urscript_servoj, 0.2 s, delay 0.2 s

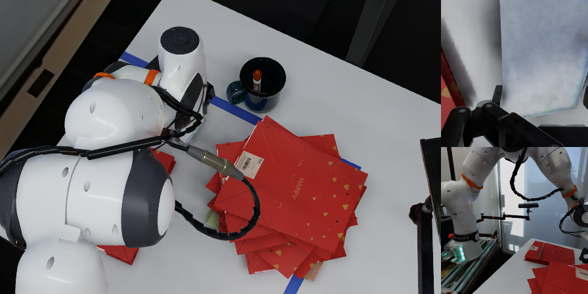R joints 5 40 -9 -106 9 145 114, 637 -40 19, 0 0 -100, 83 -56 0, 88. Camera 50 -183 1251, 40 5 -91, 12 -99 0
servoj([0.0903, 0.6969, -0.1574, -1.8456, 0.1620, 2.5318, 1.9942])
rq_move(0)

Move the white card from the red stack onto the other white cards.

servoj([0.0923, 0.6858, -0.1602, -1.8455, 0.1603, 2.5210, 1.9973])
